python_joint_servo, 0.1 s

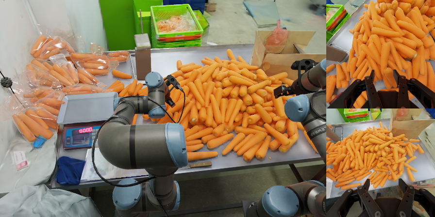R joints -73 -54 -112 -77 83 14, 375 -360 419, 49 0 -87, 2 -100 0, 88. L joints -84 -85 -124 -33 76 53, 530 155 216, 47 -22 -85, -72 -66 -23, 60. Camera -358 134 1091, 69 4 -73, 5 -100 0
right.servo_j([-1.271, -0.940, -1.952, -1.347, 1.450, 0.243])
right.gripper.move(0.088)
left.servo_j([-1.464, -1.488, -2.172, -0.580, 1.326, 0.928])
left.gripper.move(0.060)

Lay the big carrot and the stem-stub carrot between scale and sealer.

left.servo_j([-1.518, -1.607, -2.144, -0.496, 1.329, 1.002])
left.gripper.move(0.055)
